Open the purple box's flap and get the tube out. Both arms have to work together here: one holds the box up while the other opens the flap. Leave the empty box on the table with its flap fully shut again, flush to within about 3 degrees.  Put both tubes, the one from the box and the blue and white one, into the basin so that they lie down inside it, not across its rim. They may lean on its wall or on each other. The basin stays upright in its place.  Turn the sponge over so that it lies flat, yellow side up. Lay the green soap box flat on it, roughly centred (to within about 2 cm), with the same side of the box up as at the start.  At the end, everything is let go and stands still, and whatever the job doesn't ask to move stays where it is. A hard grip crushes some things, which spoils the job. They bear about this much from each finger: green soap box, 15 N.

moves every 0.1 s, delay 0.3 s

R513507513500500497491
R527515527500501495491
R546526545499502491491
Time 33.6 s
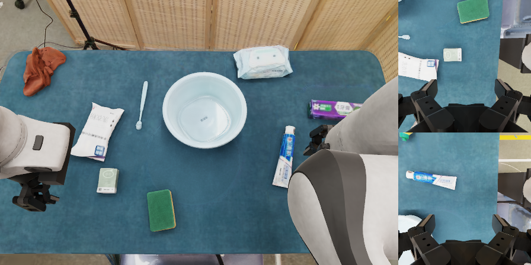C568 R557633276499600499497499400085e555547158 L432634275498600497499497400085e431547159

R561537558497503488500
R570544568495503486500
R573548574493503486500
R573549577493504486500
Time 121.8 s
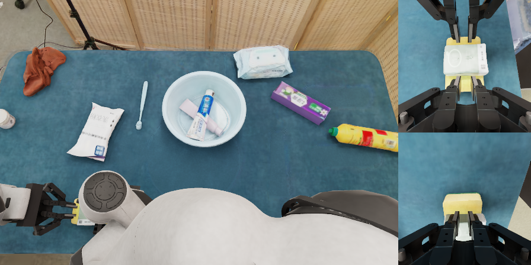C568 R435691265466594499499498400020e528554230 L413692264550587500498501400022e422541208

R535439497504499496534 L476429498500497501533
R533455497505499496522 L479445495499497501521
R530468498504499496510 L480458494498498501509
R526484499504499497500 L482476493497498502500
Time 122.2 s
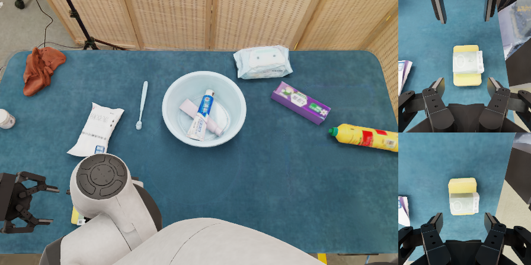C568 R436672265463593497499496400062e536546219 L409677266551586499497501400064e424540194

R522497500503500498500 L483488493496498502500
R520505502 L483495493495498502500
R518509502 L484498492495499502500
R516509502 L484498492495499502500
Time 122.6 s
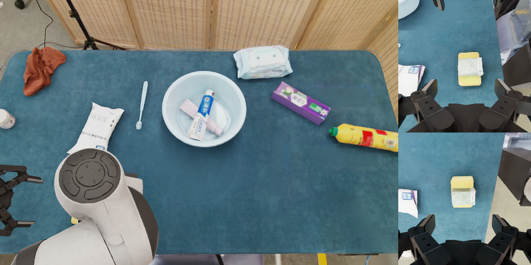C568 R440657264465594499500499400085e539541200 L408662266552586503498504400085e428541180

R515507503 L484498493495499502500
R513506503 L485497495496498501500
R509503502 L488498498
R504500501 L493500499
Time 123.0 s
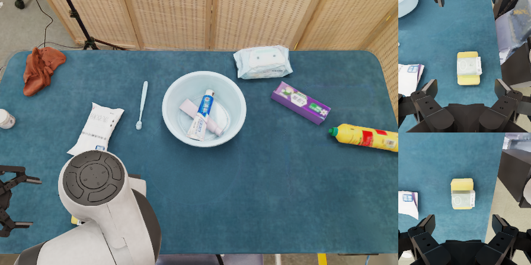C568 R442658264465594499500499400085e539541198 L407661265551586502498503400085e428541179

R500498499 L497502500
R499498499 L500503500
R499498499 L501503501
L501502501
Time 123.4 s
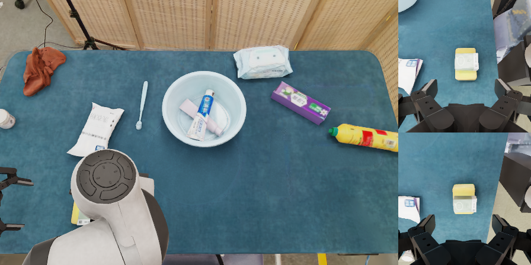C568 R445660265466594500500500400085e539541197 L404660264550587501500501400085e428541179

hold
L501500502
L502499502
L502499502
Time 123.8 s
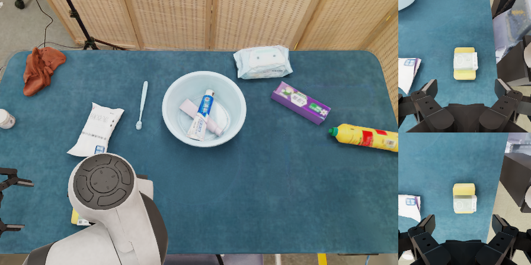C568 R445659264466594501500501400085e539541196 L403661264550586500500499400085e428541181

L502499501
hold
hold
hold
hold
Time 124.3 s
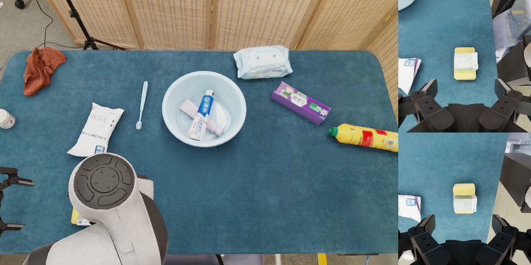C568 R445659264466594501500501400085e539541196 L403661264550586499500499400085e427541181

hold
hold
hold
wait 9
R498499500
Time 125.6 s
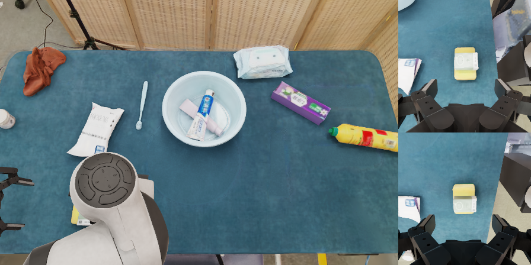C568 R445659264466594501500501400085e539541196 L403661264550586500500500400085e428541181

done
